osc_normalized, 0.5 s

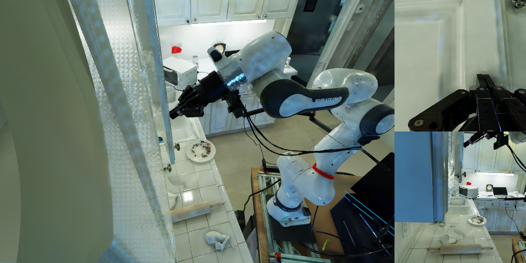R 526 68 670, 81 26 -52, -32 95 -2, 0. Camera 419 492 1012, 6 -72 -69, -100 -9 0

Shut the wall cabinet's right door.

[0.095, 0.037, -0.001, -0.006, -0.005, -0.001, 1.00]
